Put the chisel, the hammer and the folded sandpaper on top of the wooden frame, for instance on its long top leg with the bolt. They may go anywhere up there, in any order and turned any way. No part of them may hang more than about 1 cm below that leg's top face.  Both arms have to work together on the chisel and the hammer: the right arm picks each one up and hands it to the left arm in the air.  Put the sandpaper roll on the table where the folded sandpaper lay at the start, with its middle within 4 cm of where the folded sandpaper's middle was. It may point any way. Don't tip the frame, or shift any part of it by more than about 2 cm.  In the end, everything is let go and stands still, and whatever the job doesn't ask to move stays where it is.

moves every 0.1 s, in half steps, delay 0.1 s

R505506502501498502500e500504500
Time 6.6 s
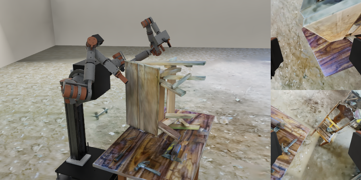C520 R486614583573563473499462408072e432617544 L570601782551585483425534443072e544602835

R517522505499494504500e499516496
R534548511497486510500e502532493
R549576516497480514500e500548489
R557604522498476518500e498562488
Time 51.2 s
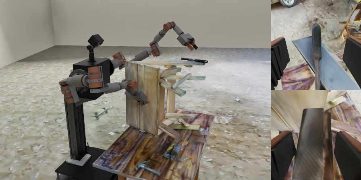C520 R513677664543570558580499441041e445612556 L621593736557562446431500427058e542598822

R521388499502486499500
R519388506504486499500
R516390513502486499500
R516392520502486499500
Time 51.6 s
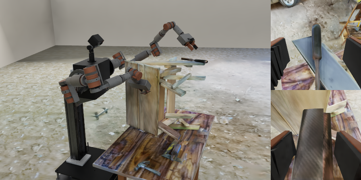C520 R517654663537569563586500449041e445610556 L621593736557562446431500427058e542598822

R513390525501484497500
R511392526502486499500
R509392531502486499500
R508392533501484497500e536476557
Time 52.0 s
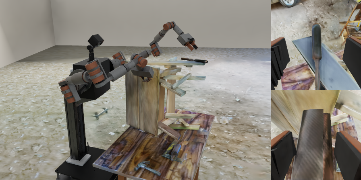C520 R520632668530568567591500459041e450604564 L621593736557562446431500427058e542598822

R506394540501490497500e532468563
R502398546
R498402552
R497406555
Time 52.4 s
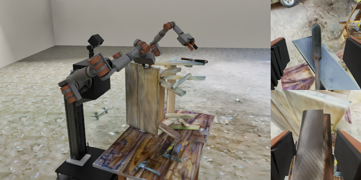C520 R521610676526568569593500464041e455597577 L621593736557562446431500427058e542598822

R498428546
R496448536
R498474518
R499492504e506502511
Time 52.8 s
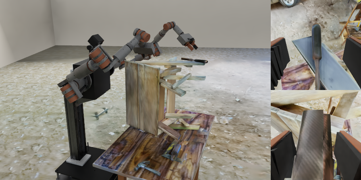C520 R521597684527568569594499465041e456589588 L621593736557562446431500427058e542598822

hold
hold
hold
hold
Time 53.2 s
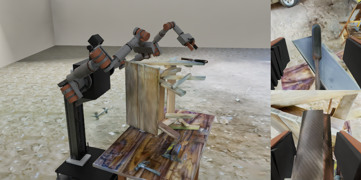C520 R521596684527568569594499465041e457589590 L621593736557562446431500427058e542598822

R506502517501502502500e505498515
R522508556499512503500e513490548
R537518606497522503500e518480589
R542526644496528501500e517474622
R539532665497530499500e511476641
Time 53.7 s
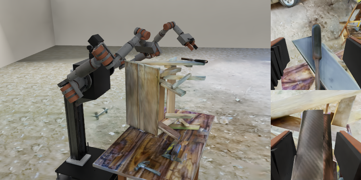C520 R527599699533569565588501453041e459587602 L621593736557562446431500427058e542598822

R530536668498528494500e502482646
R516534654499524492500e493490637
R506528626501518491500e489496610
R500518577500510494500e491500569
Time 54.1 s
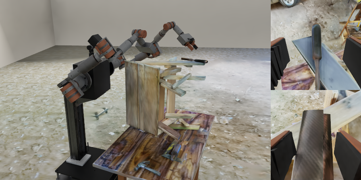C520 R533605732549567556577498436041e460583628 L621593736557562446431500427058e542598822

R498508530e496500529
R500502506
hold
hold
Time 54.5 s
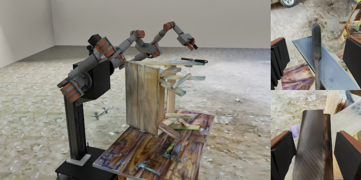C520 R533607738551566555575497434041e459583636 L621593736557562446431500427058e542598822

hold
R499512503
R499524504
R500528506
R500528506501502502500
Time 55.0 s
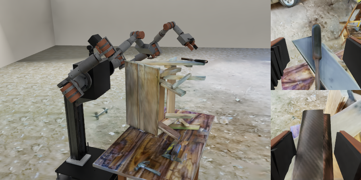C520 R533609739552566555575496434041e459584635 L621593736557562446431500427058e542598822

R499520504
R500516500
R500520500
R500518500
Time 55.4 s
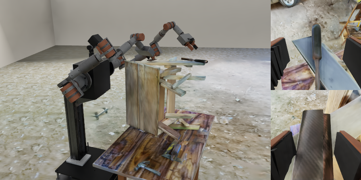C520 R533614740552566555574497433041e460585634 L621593736557562446431500427058e542598822

R500514500
R500508500500500500514
R500502500500500500511
hold
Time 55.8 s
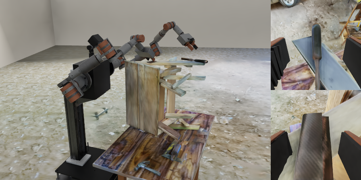C520 R533616740552566554574497433051e461586634 L621593736557562446431500427058e542598822

hold
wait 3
R500480500
R500460500
R489436487502500499519
